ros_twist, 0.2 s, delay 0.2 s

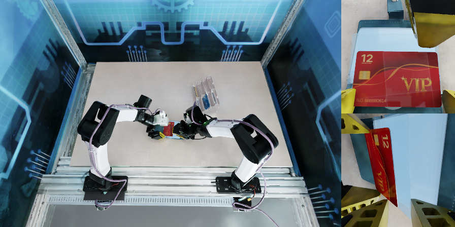R 249 -20 32, 12 68 -73, -13 -72 -69, 22. L 285 42 17, -8 -72 -69, -99 11 1, 85. Camera -159 -6 953, 50 1 -87, 1 -100 -1

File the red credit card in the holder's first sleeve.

right_twist: {linear: {x: 0.000, y: 0.000, z: 0.000}, angular: {x: 0.00, y: 0.00, z: 0.00}}
right_gripper: {position: 0.022}
left_twist: {linear: {x: 0.002, y: 0.027, z: 0.031}, angular: {x: 0.00, y: 0.00, z: 0.00}}
left_gripper: {position: 0.094}
